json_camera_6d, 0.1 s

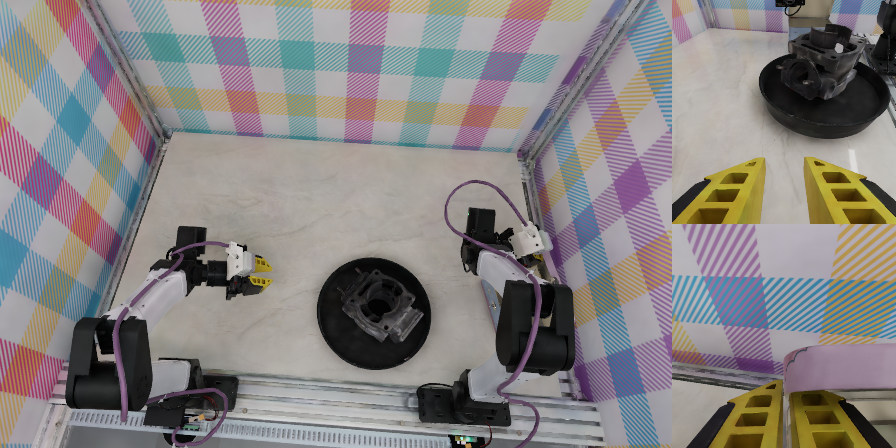R 476 71 949, 96 5 29, 10 87 -48, 2. L -157 117 923, 92 8 37, 12 87 -48, 24. Camera 1000, 1 -48 -88
{"right": {"position": [0.476, 0.071, 0.949], "rotation": [0.274, -0.485, -0.830, 0.101, 0.873, -0.477], "gripper": 0.002}, "left": {"position": [-0.157, 0.117, 0.923], "rotation": [0.362, -0.490, -0.793, 0.119, 0.868, -0.482], "gripper": 0.024}}

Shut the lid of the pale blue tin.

{"right": {"position": [0.471, 0.074, 0.948], "rotation": [0.222, -0.496, -0.840, 0.084, 0.868, -0.490], "gripper": 0.000}, "left": {"position": [-0.157, 0.117, 0.923], "rotation": [0.362, -0.490, -0.793, 0.120, 0.868, -0.482], "gripper": 0.024}}
